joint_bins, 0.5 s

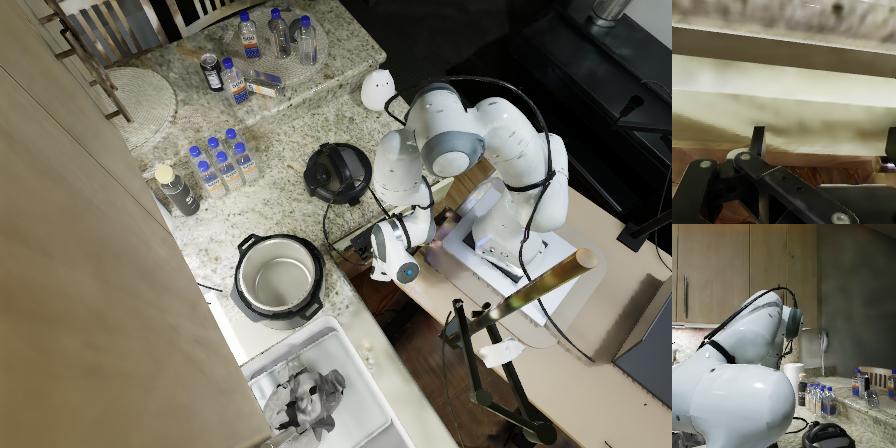R joints 33 44 18 -139 -108 126 -16, 307 234 120, 60 -28 -75, -23 -96 17, 88. Camera 22 690 1454, 28 -28 -92, -72 -69 0

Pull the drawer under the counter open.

122 125 132 126 135 142 120 252
